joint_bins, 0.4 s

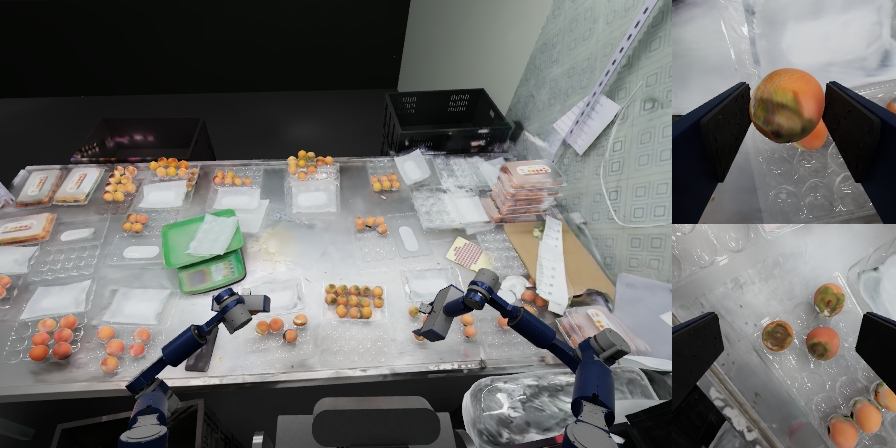R joints -33 52 34 -103 59 88 -6, 454 -246 133, 29 18 -94, 84 -52 16, 85. L joints -121 -67 139 -111 -23 98 -53, 511 311 117, 38 -2 -93, -1 -100 2, 45. Camera -60 57 1200, 66 -2 -76, -2 -100 1

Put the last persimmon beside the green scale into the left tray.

128 128 128 128 128 128 128 255 141 133 130 113 124 142 116 116
